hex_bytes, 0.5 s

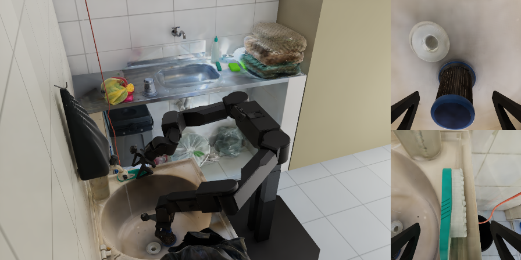R -276 1065 1218, -66 71 -25, -36 0 93, 91. L -131 1256 1021, 3 100 0, 11 0 99, 98. Base. Camera 1097, 0 56 83, 100 0 0

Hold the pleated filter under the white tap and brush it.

79D8317937DD7668250017C07F57077F27A27F1000800800800
